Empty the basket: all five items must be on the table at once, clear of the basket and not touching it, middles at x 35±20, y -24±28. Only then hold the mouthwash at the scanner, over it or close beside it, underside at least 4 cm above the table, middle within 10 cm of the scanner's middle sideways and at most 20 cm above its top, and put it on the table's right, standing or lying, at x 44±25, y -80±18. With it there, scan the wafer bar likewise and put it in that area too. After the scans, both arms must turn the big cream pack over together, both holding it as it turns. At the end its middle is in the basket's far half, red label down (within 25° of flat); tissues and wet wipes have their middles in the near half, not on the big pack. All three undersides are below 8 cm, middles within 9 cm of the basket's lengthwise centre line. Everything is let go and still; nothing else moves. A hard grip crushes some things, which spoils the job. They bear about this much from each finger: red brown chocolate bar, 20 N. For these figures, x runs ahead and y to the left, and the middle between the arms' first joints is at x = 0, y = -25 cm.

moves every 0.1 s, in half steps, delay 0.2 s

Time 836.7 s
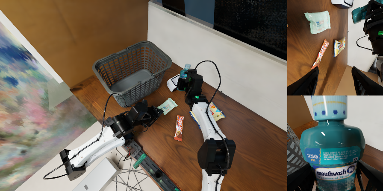C558 R567657376504542591600502494067 L523661314577550538545414524059

R477504519507488496500
R479506515506490497500
R480504514506490497500
R481504512506490497500
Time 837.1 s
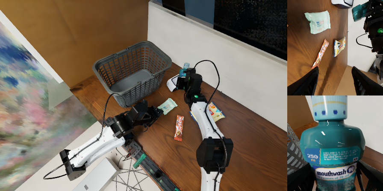C558 R566657377503541591600501496067 L523661314577550538545414524059

R481506512504490499500
R481506512504490499500
R484508510501492499500
R489506505
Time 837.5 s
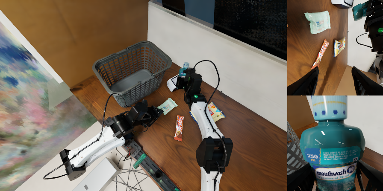C558 R565657378502539592600501498067 L523661314577550538545414524059

R494500503
R499494501
R503494500
R503494500
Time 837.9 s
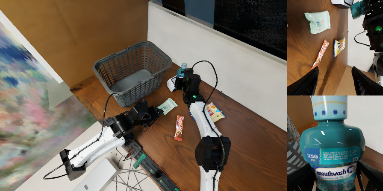C558 R564659379499540592600500501067 L523661314577550538545414524059

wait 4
R524500479494504503500
R547502460486508505500
R562506440479510507500
R560486444484510507500
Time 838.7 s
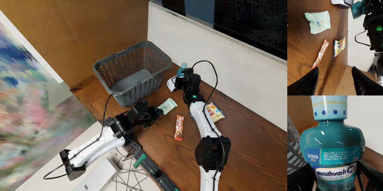C558 R564661378499542591600500501067 L523661314577550538545414524059

R567452440491512508500
R562436432493514510500
R559440420488514511500
R546446439494510511500
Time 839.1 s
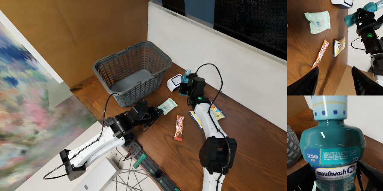C558 R574667370503555584600502495067 L523661314577550538545414524059

R548460434491512511500
R551476426487512513500
R555484413481514512500
R545476431490512510500
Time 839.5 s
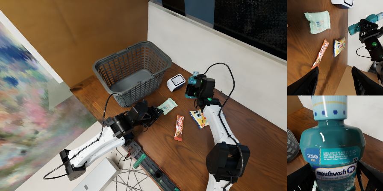C558 R582664361505561579599505489067 L523661314577550538545414524059

R546470430491514511500
R544472424488514511500
R548478412486516514500
R541474430491514511500
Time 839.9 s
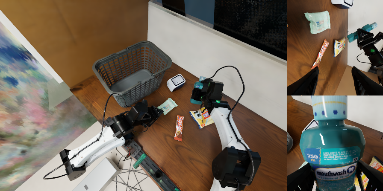C558 R589666352507569572598508483067 L523661314577550538545414523059

R544478427490516513500
R542484420487516513500
R545488409483516514500
R538484427490514510500
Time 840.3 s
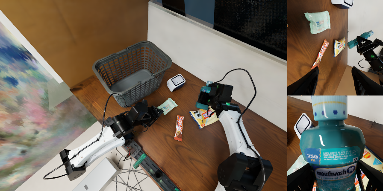C558 R597666342509575566596511475067 L523661314577550538545414523059

R538482427491516511500
R537488420487516513500
R541492407484518515500
R537490426490516510500
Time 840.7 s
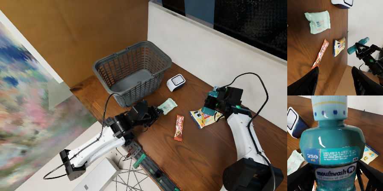C558 R604666333510581558594512467067 L523661314577550538545414523059

R535490424490516510500
R532492419487516513500
R537496406484520515500
R532492424490518510500
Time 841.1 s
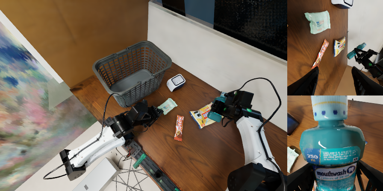C558 R611667323510585551590513459067 L523661314577550538545414523059

R532492424490518510500
R531494417487518513500
R537498406484520512500
R531494426490516510500
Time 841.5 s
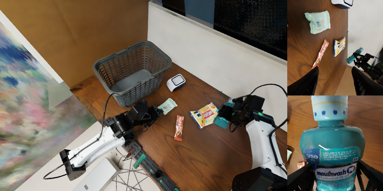C558 R618668313510590543586514450067 L523661314577550538545414523059

R531490426491516508500
R528492420490516510500
R533492410488518511500
R528490426491514508500
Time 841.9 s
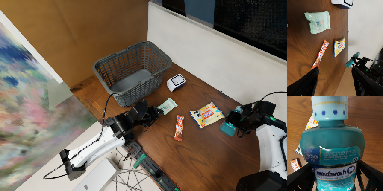C558 R626670303510593536580514442067 L523661314577550538545414523059

R525490425491514508500
R525492423489514508500
R533492416487516510500
R529488433491512506500
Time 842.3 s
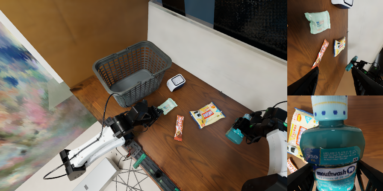C558 R632671292508596528573514433067 L523661314577550538545414523059

R534488437494512503500
R534494431491512506500
R540498417489516508500
R534498434491514506500
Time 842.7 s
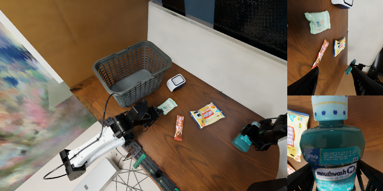C558 R638671283507597523567513427067 L523661314577550538545414523059

R534506434491512506500
R531516428486512508500
R535520419484514510500
R532522433486512508500
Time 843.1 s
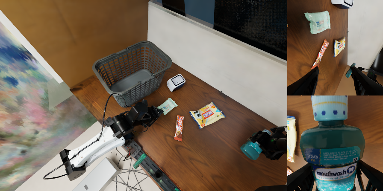C558 R646670271507598520560512421067 L523661314577550538545414523059

R529528430486512508500
R530530427486512511500
R535530416486514511500
R529528430487512510500
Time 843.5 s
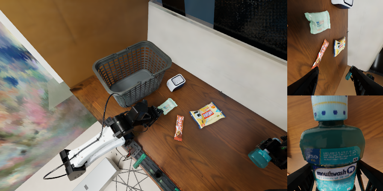C558 R652671263506598516555510417067 L523661314577550538545414523059

R528530428487510510500
R527530427487510510500
R531532417487512510500
R522530428487510510500
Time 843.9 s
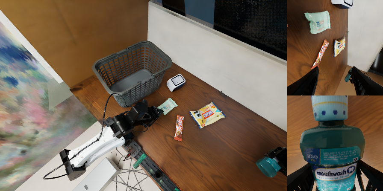C558 R659673254506599513548508413067 L523661314577550538545414523059

R522532428489510508500
R522536425489508508500
R528538417489510508500
R522534431491508508500
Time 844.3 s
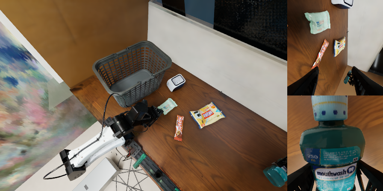C558 R665675244506599509542506410067 L523661314577550538545414523059

R521538432490508507500
R522542431491508506500
R528548423491508506500
R517544434491506508500
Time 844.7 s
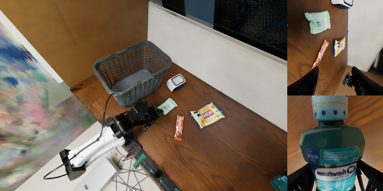C558 R672680233507600507537504407067 L523661314577550538545414523059

R514552434491506508500
R515558438493504507500
R515564438493504507500
R499556448494504511500
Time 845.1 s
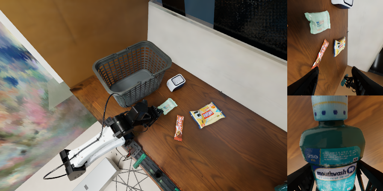C558 R678684225509599505534502406067 L523661314577550538545414523059

R486562466494502511500
R479564481494500511500
R471570487494500514500
R462574487494500520500
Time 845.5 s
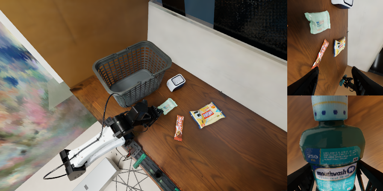C558 R683689220513599505532500405067 L523661314577550538545414523059

R462570487495500518500
R463564488495500518500
R463558488495500518500
R466556488494500517500
